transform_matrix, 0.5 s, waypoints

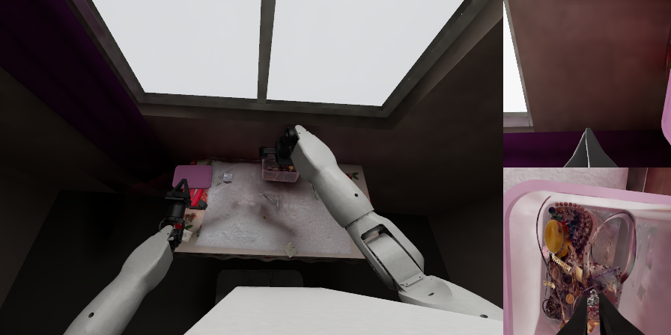R 598 -62 100, 9 14 -99, 99 6 10, 9. L 477 322 147, 100 -6 -1, -1 0 -100, 0. Base. Head 0 62. Camera 160 60 878, 46 0 -89, 1 -100 1
right matrix: -0.070 0.993 0.090 0.598 0.989 0.058 0.136 -0.062 0.130 0.098 -0.987 0.100; gripper: 0.009
left matrix: -0.055 -0.008 0.998 0.477 -0.998 0.002 -0.055 0.322 -0.002 -1.000 -0.009 0.147; gripper: 0.000
base: 0.000 0.000 0.000
head: -0.001 1.077

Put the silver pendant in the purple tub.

right matrix: -0.069 0.997 0.047 0.599 0.995 0.065 0.077 -0.060 0.073 0.052 -0.996 0.075; gripper: 0.006
left matrix: -0.056 -0.008 0.998 0.477 -0.998 0.004 -0.056 0.322 -0.004 -1.000 -0.008 0.147
base: 0.000 0.000 -0.001
head: 0.000 1.076
